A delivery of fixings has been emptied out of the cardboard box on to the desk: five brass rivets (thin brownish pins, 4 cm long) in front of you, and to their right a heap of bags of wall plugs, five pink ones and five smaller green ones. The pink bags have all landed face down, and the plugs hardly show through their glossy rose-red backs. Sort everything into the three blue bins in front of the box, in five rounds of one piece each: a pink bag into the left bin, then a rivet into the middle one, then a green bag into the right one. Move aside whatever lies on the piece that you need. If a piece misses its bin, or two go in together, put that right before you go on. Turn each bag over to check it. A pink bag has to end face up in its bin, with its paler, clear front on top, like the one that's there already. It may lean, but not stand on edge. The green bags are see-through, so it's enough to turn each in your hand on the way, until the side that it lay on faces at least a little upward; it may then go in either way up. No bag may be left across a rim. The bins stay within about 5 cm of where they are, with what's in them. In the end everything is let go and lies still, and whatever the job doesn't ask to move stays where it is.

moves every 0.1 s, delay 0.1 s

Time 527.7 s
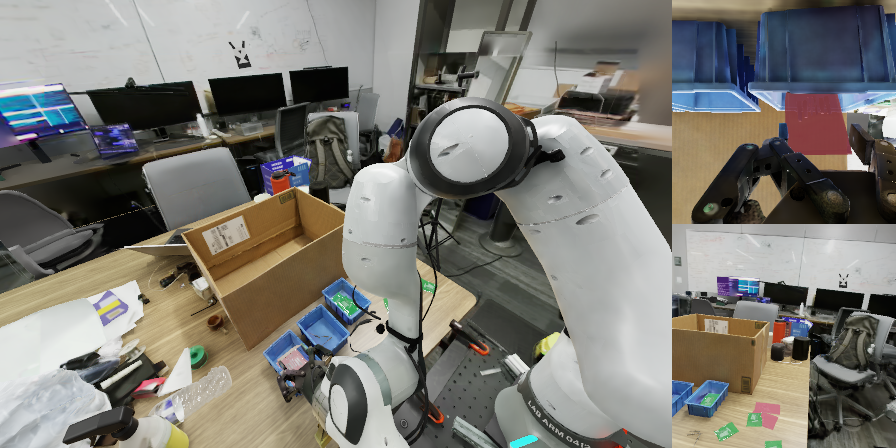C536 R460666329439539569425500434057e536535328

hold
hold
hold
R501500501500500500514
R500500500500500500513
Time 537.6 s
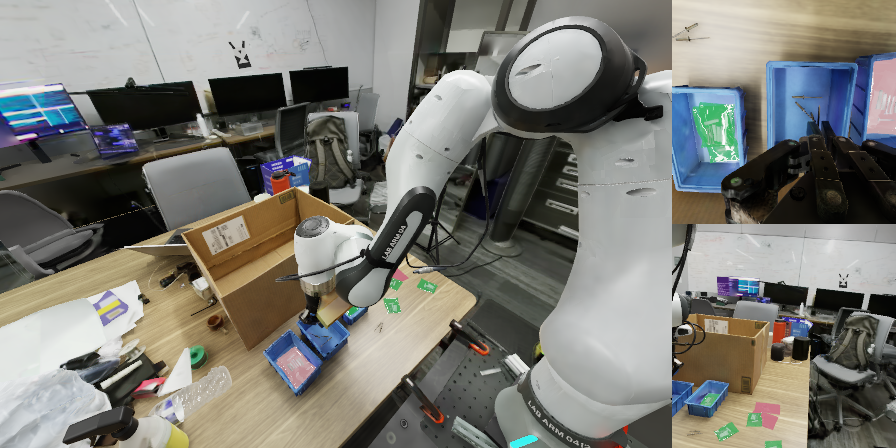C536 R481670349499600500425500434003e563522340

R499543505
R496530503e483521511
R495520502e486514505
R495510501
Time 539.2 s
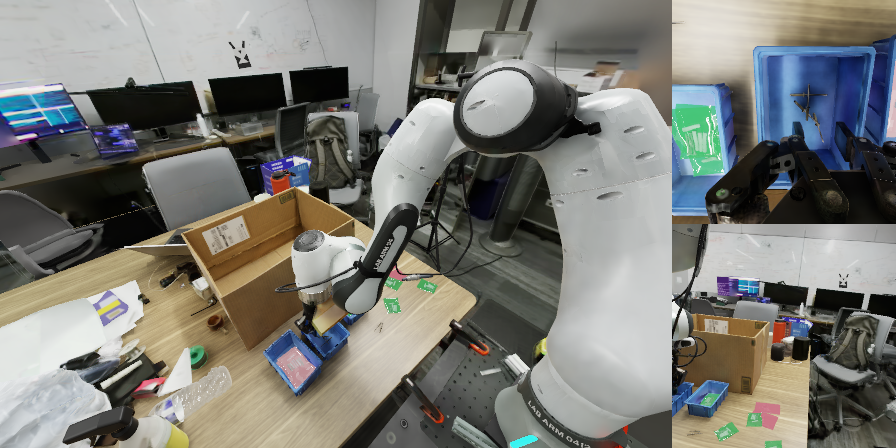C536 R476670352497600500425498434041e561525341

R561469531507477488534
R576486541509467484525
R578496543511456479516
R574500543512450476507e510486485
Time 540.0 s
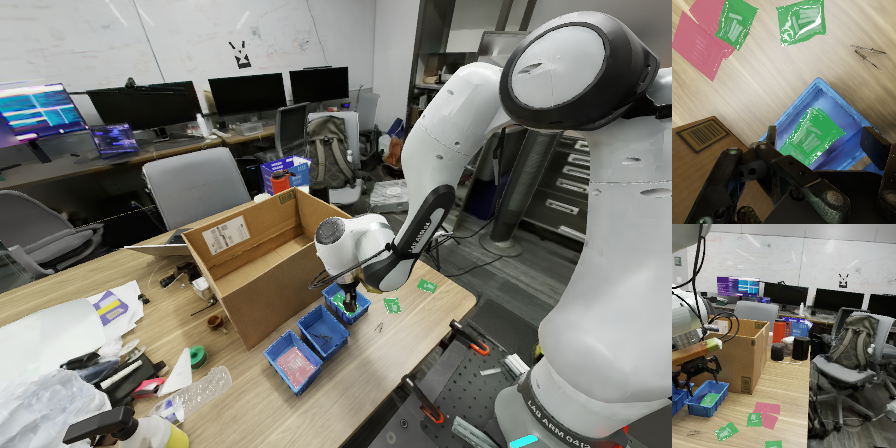C536 R511667378524592532510530405075e569517336

R556496539504449460500
R559498542502451458500
R564503545499458459500
R567509547498464462500
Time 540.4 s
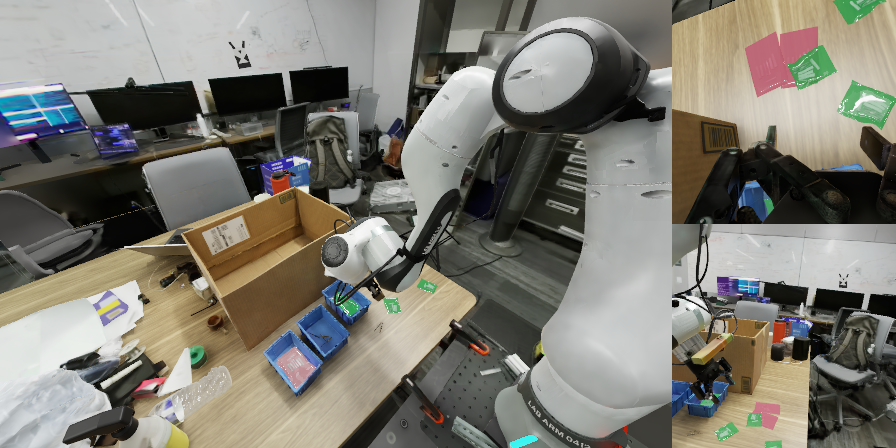C536 R528666392537578551562520424075e568518338

R555522538497474470500
R542533527496482477500
R524537514497489485500
R510536507498494490500
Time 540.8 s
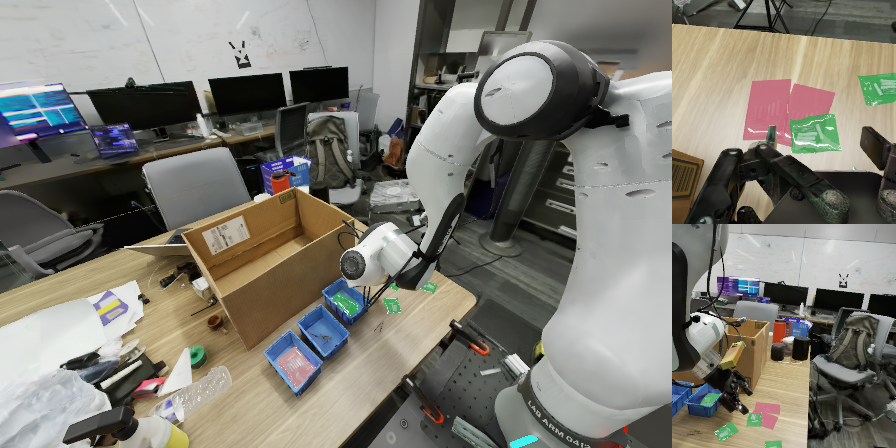C536 R541673400542571557577505436075e567523342

R503530503498496494500e486524517
R500523502499498496500
R500515502500499497500
R500511502
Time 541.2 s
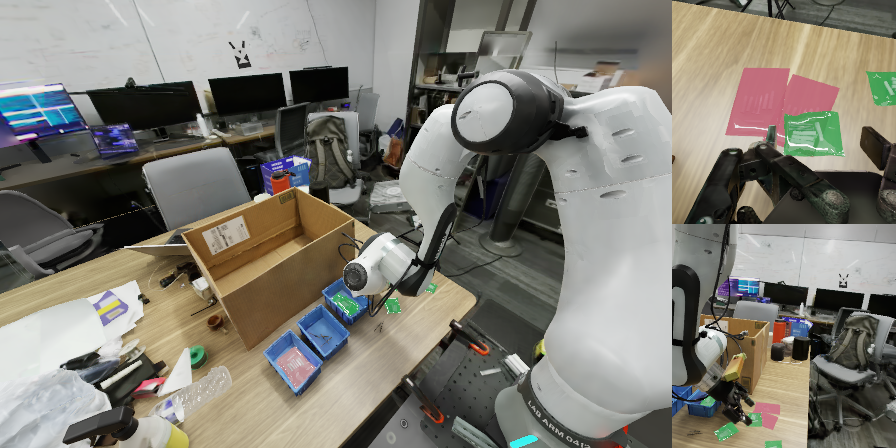C536 R541681400543570557579501439075e564529347

R501508501
R502507501
R503507500
R503507500
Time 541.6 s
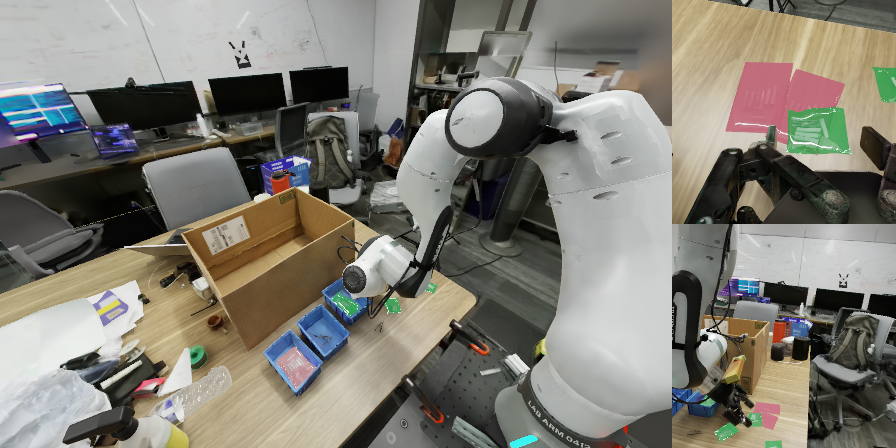C536 R541683401543570557579501439075e563530348

R503506499
R503506499
R502504500
R502503500
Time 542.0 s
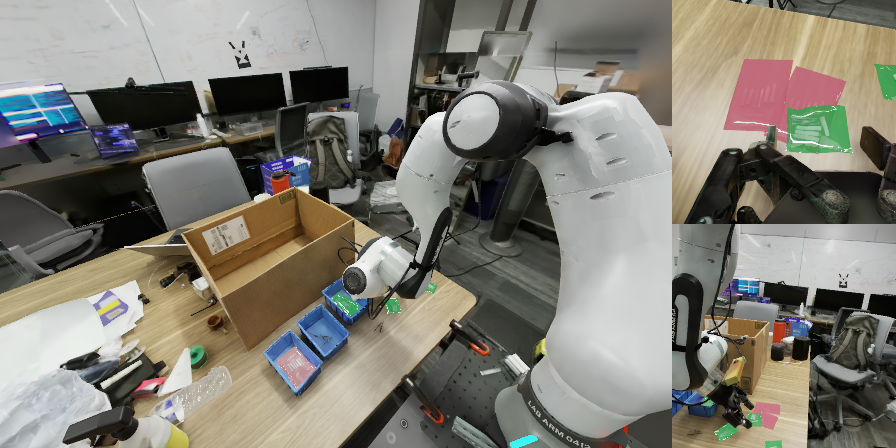C536 R541684400543570557579501439075e563531348

R503502500
R503501500
R503501499
hold
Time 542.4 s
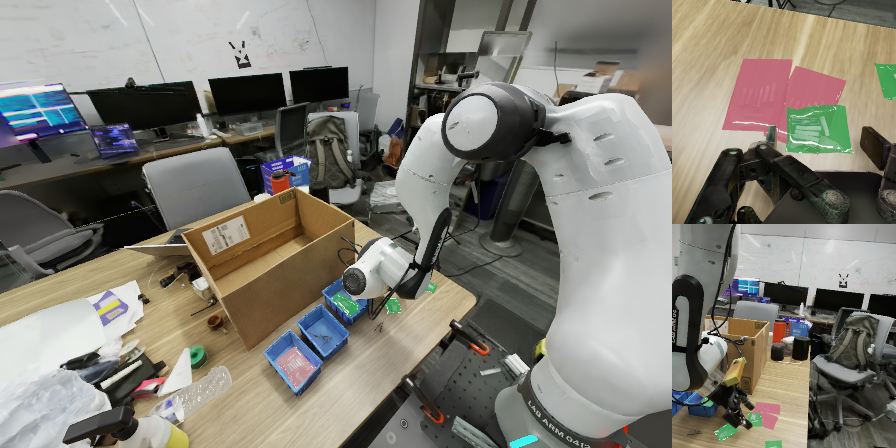C536 R541684401543570557579501439075e563532349

hold
hold
hold
hold
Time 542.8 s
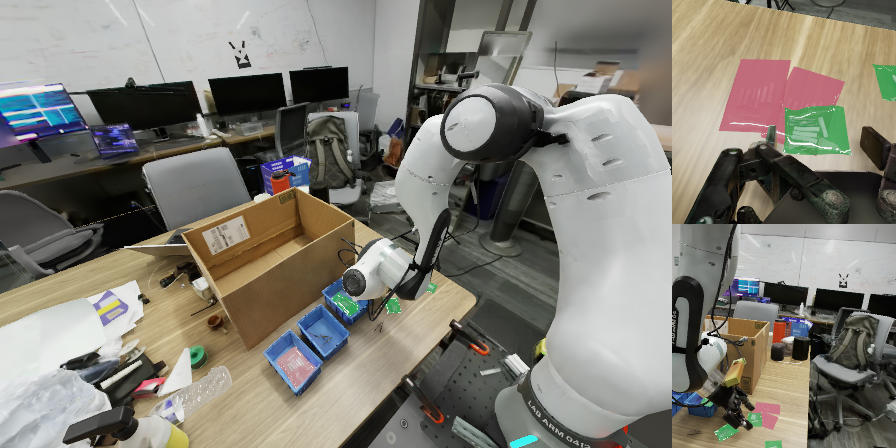C536 R542684401544569557579500439075e563532349

hold
R499500499500500500460
R500500500500500500460
R500500500499500500460
R500500500499500500460
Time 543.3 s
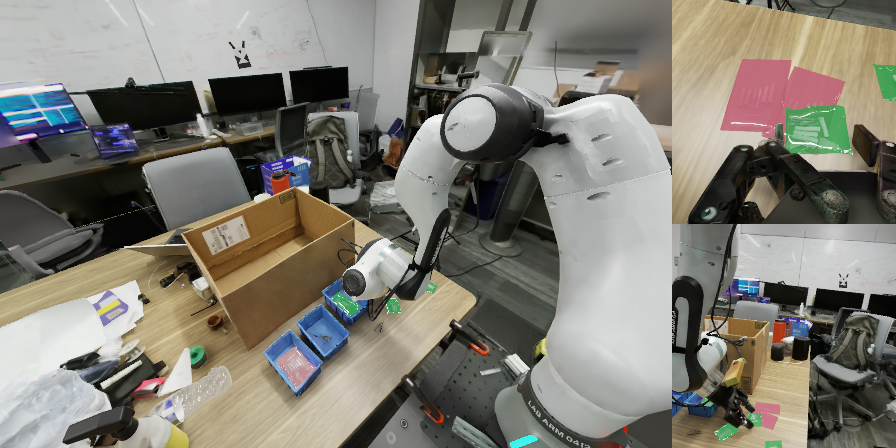C536 R541684401544569558579500439057e563532349

R501492499499501500460
R500484499499501500460
R499466497490502503460
R498449496481503507490
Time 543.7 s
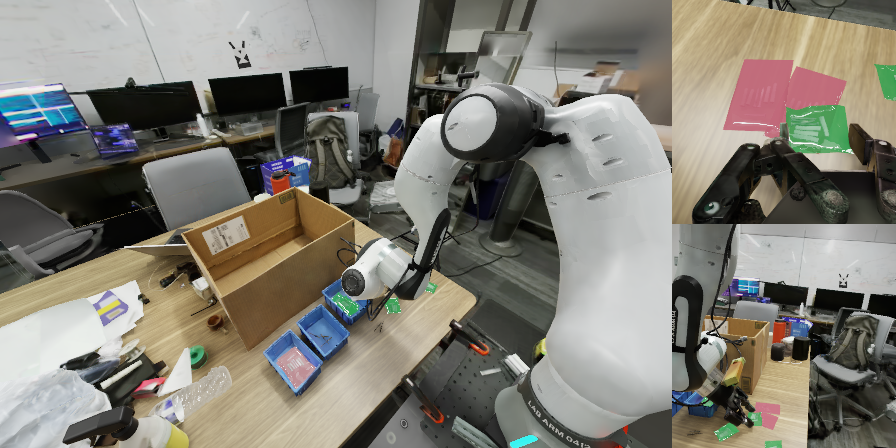C536 R540683400544570556579500438056e565529347

R499441495472503511490
R501438496467503515490
R503444494465503516490
R501453492465502517490
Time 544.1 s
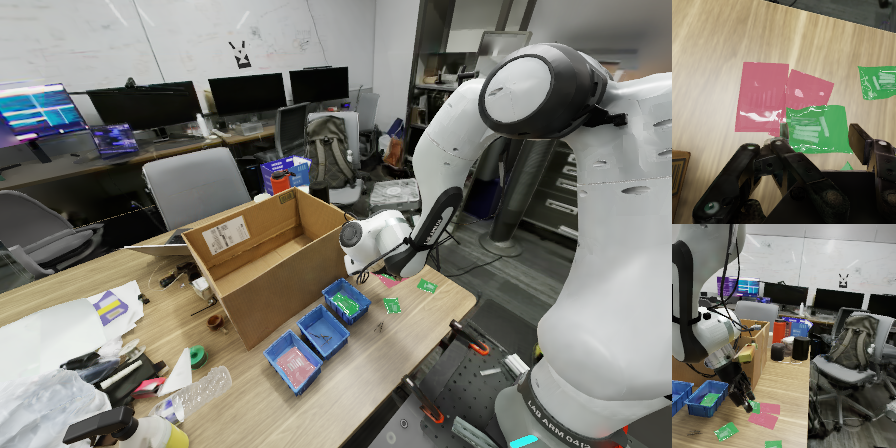C536 R539668400539588528574488434055e575520342

R497461491464502519490
R493466491462502521490
R487469492458503525490
R482471492456504529490
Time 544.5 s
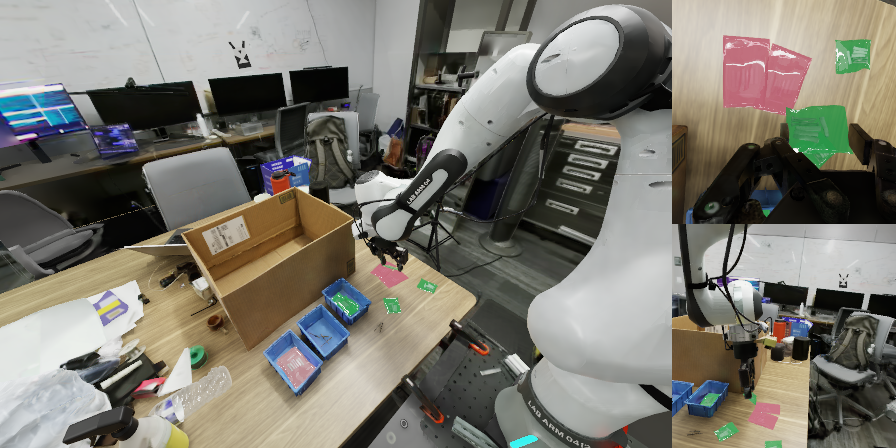C536 R539657396522597489573476436055e587516340

R473479492457505538490e542532536
R467488493458507544490e548545545
R466496494463508547490
R466499496466509548490
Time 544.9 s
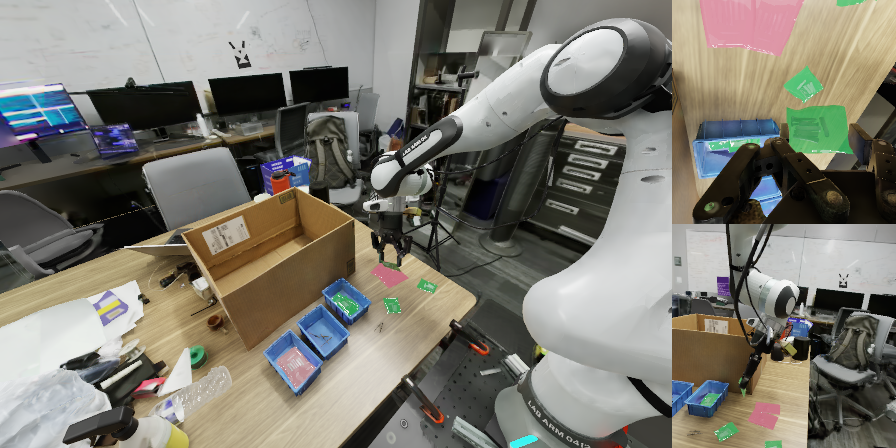C536 R534651391487585448577476441055e599524347

R468499498470509545490
R471497500473510543490
R474496503475510540490
R477494505477510539490
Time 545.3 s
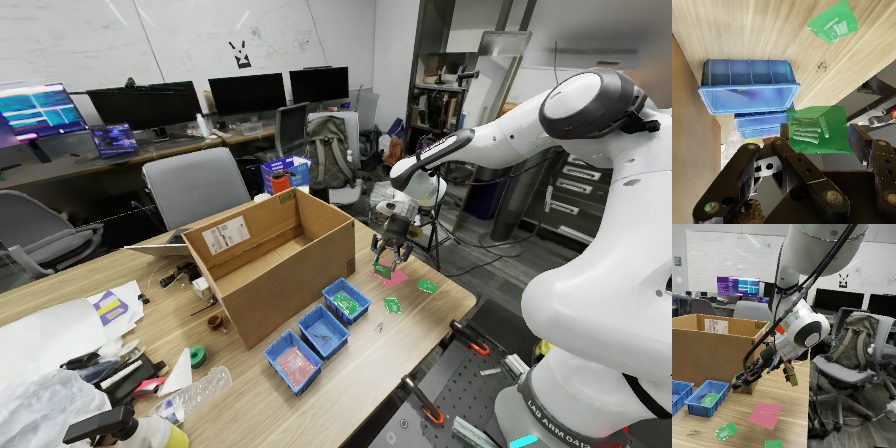C536 R526652386450549429578490438055e613543358

R483495508484507528490
R488495510492505519490
R492495511497503511490
R495492510500501507490
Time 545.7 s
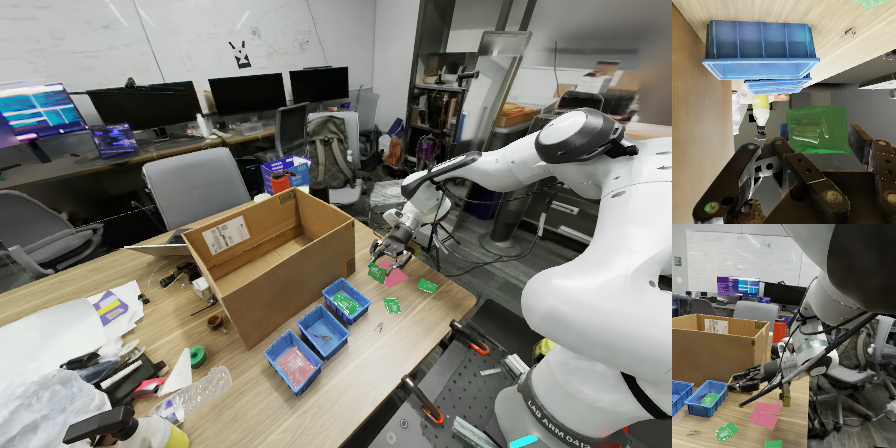C536 R523653386440531427576496436055e619555362

R498491509502501504490
R499493508502501503490
R501496506502501503490
R503498502
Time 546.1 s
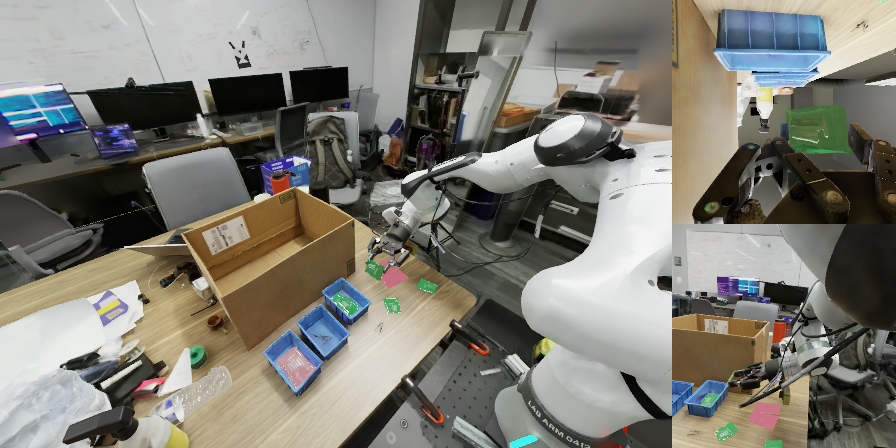C536 R522651388438530427576499435055e619556362

R503500500
R503501499
R503502498
R502502498
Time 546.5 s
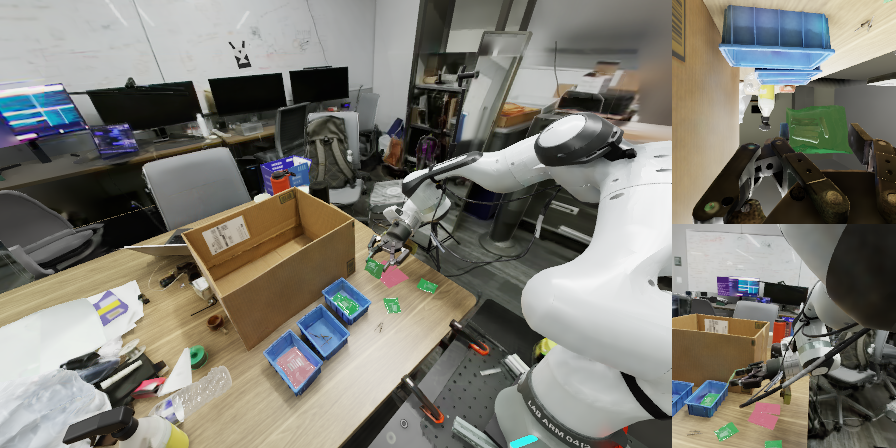C536 R522650389438530428576501435055e620556362

R502502498
R502501498
R501500498
hold
hold
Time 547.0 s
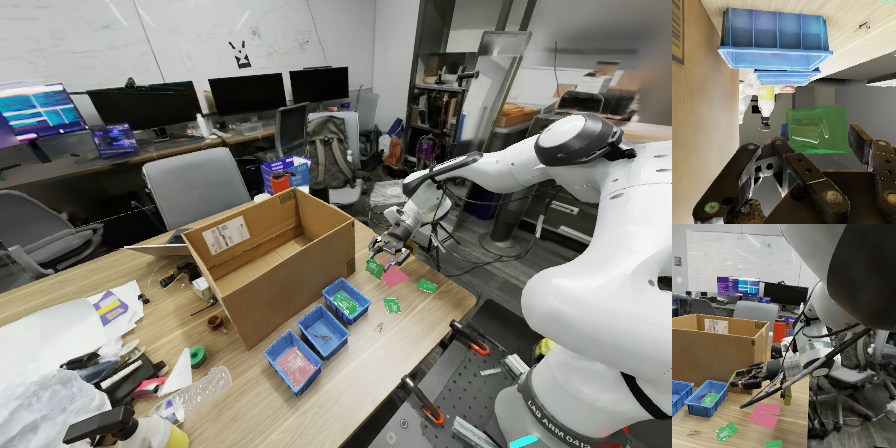C536 R523651389438530428576500435055e620556362

R497501497502500496490
R495502497505500494490
R488504495514501484490
R482506493524501475490
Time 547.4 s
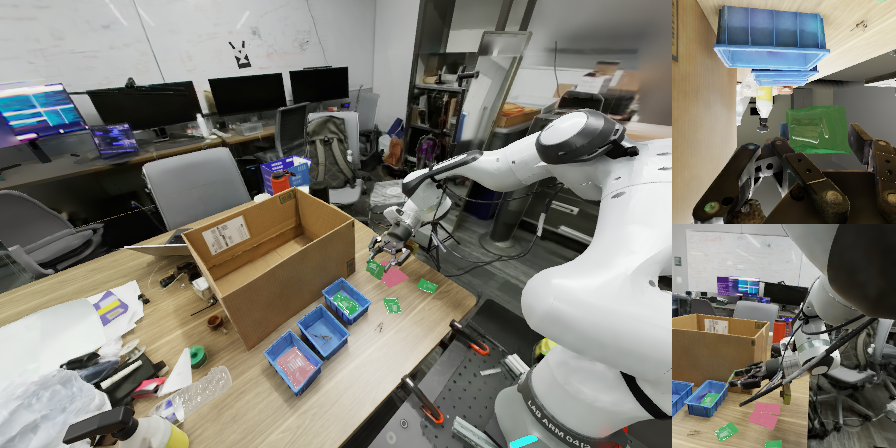C536 R521651388439537430575500434055e616548360

R477505489533502464490
R477503485540501456490
R480502482544501452490
R483501481546502452490
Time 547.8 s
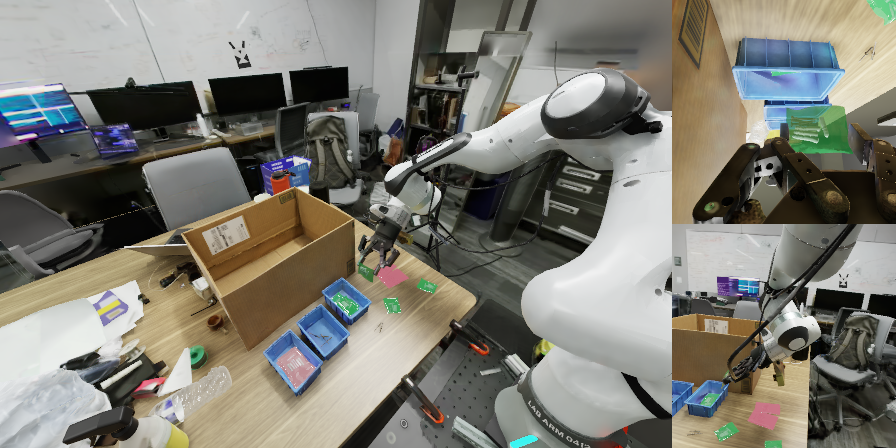C536 R512654385460577451573494432055e601529349

R484500483544503457490
R485500487542503462490
R482501490538504469490
R476503492535504474490
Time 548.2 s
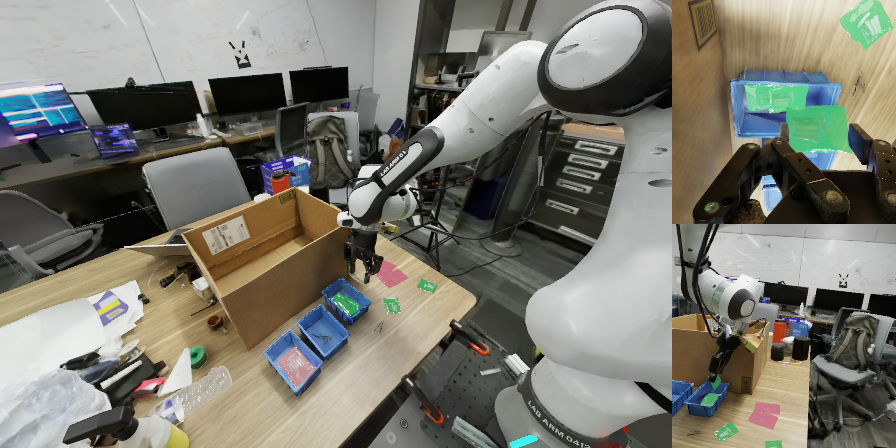C536 R507654379498599487570492429055e579513334

R474515493531504478490
R473528493528504481490
R478536496522504486490
R483540499516503490490
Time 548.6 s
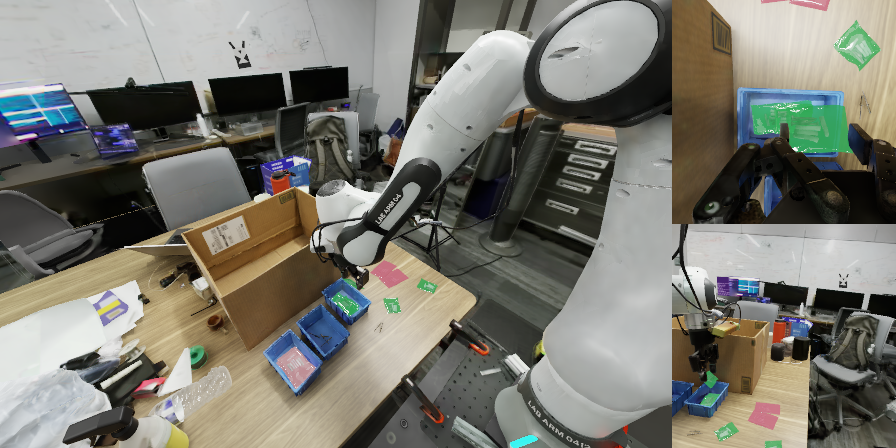C536 R503657376519597514567498426055e567512328

R486539503509502494490
R488536505505502497490
R488531504
R487528502
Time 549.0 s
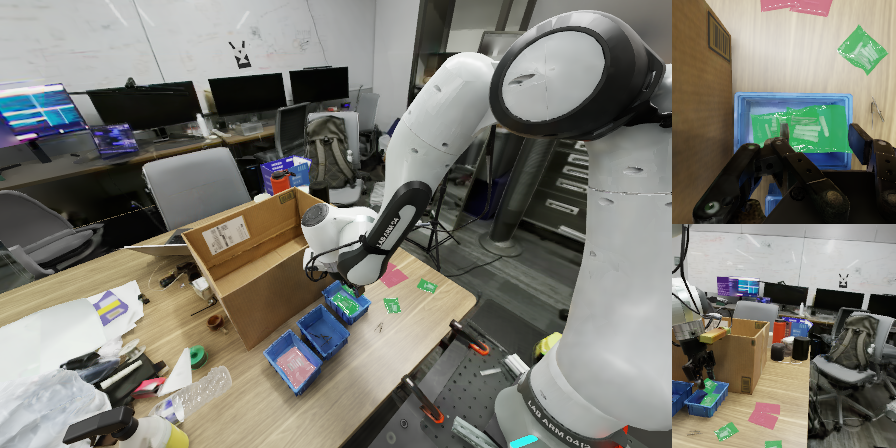C536 R503663377524595519565499424055e562515330

R486527500
R485527498
R485531497
R485535496
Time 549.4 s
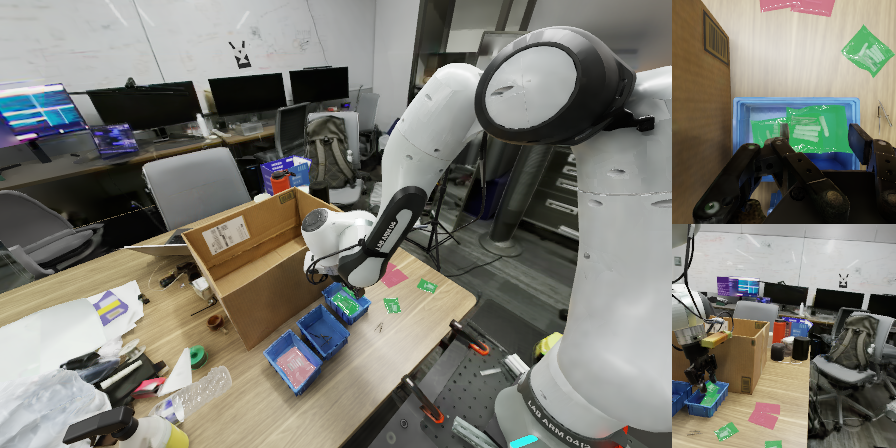C536 R503667378525595519565498424055e560518332

R485536496
R484535496
R483529496500499503490
R482523496500499504490
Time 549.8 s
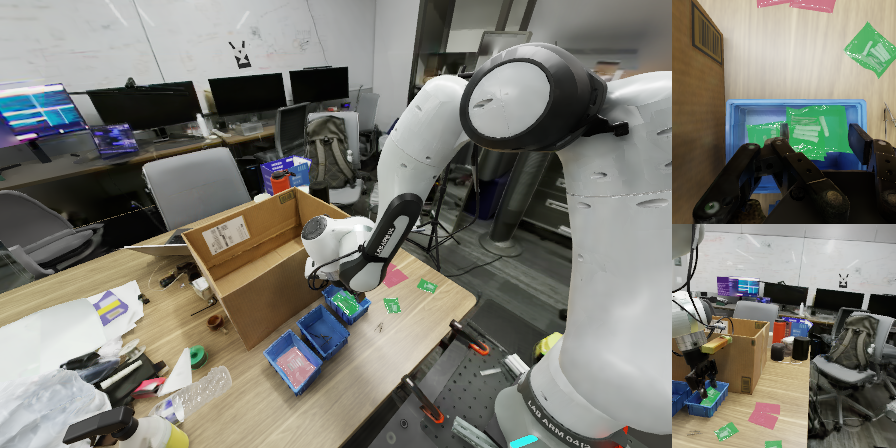C536 R504672378527594519565497424055e558521334

R482519495500499504490
R482517495501499504490
R483517495501499504490
R483517494500499504490
